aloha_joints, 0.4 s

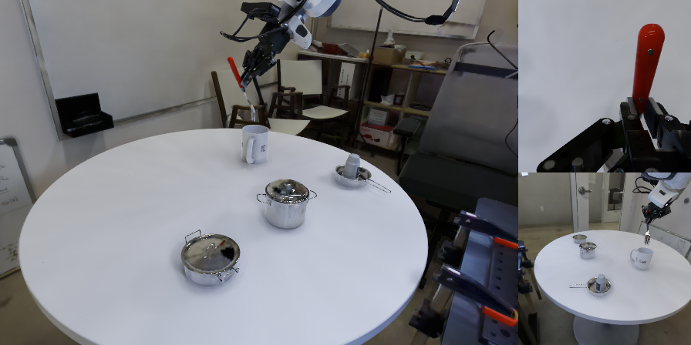R joints -22 53 4 -61 37 111 78, 783 -120 239, 23 58 -78, 93 -37 0, 14. Camera 228 539 414, 53 -71 -46, -79 -61 5
[-0.381, 0.922, 0.078, -1.059, 0.652, 1.939, 1.366, 0.16]

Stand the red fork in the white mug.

[-0.389, 1.019, 0.071, -1.021, 0.665, 1.975, 1.315, 0.00]
